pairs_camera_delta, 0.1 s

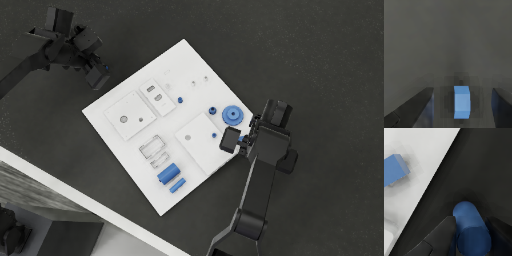R 168 65 869, 7 13 99, 93 34 -11, 12. L -270 -191 944, 39 -4 92, 63 74 -23, 30. Camera 897, -1 -29 -96

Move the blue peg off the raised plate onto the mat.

R: position x=+0 y=+1 z=+4 rotation rx=+0.0 ry=+0.0 rz=+0.1 grip=-5 | L: position x=+0 y=+0 z=+0 rotation rx=+0.1 ry=+0.0 rz=+0.0 grip=-1
